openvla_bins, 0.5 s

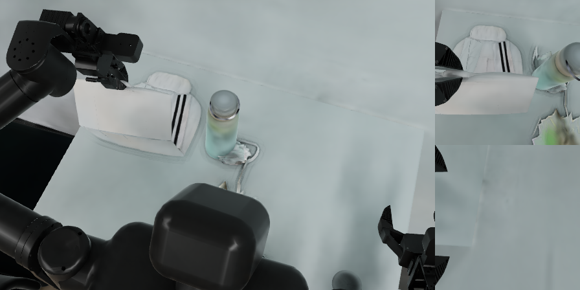R 411 128 1153, 7 -69 72, 100 5 -6, 94. L -221 -144 1225, 27 34 90, -25 93 -28, 9. Camera 2011, 0 -52 -86

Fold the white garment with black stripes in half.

128 128 128 128 128 128 255 133 116 142 129 128 130 0
